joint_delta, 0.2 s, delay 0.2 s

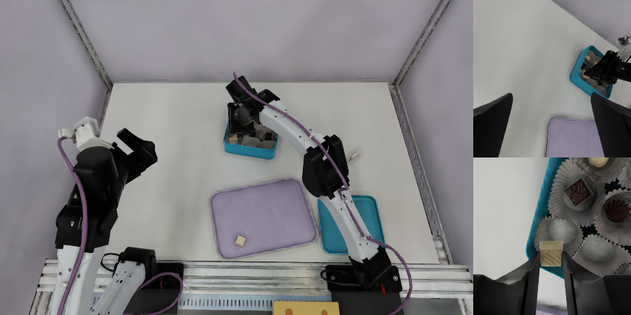R joints 37 145 136 -52 -1 31, 448 63 78, 37 32 -87, 16 -95 -28, 24. L joints -7 37 58 -43 -12 -34, 231 290 311, 92 10 -37, 27 -85 46, 86. Camera -160 18 965, 50 3 -86, 2 -100 -3

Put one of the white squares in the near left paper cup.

R500501464543501499490
